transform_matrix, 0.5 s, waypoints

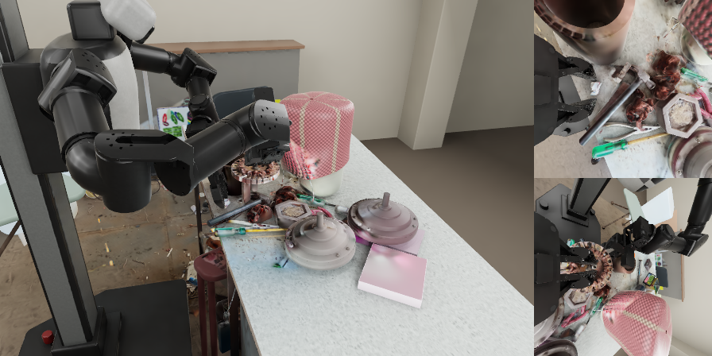R 400 -129 224, 1 76 -65, 100 -1 -1, 12. L 324 16 16, 23 -8 -97, -31 -95 0, 44. Camera 197 -1088 720, 21 85 -49, 97 -23 2
right matrix: 0.014 1.000 0.007 0.400 0.648 -0.014 0.761 -0.129 0.761 -0.006 -0.649 0.224; gripper: 0.012
left matrix: 0.925 -0.305 0.227 0.324 -0.295 -0.952 -0.077 0.016 0.240 0.004 -0.971 0.016; gripper: 0.044

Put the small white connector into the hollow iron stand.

right matrix: 0.013 1.000 0.006 0.400 0.648 -0.013 0.762 -0.129 0.762 -0.006 -0.648 0.224; gripper: 0.000
left matrix: 0.921 -0.312 0.233 0.324 -0.302 -0.950 -0.077 0.017 0.245 0.000 -0.970 0.016; gripper: 0.000
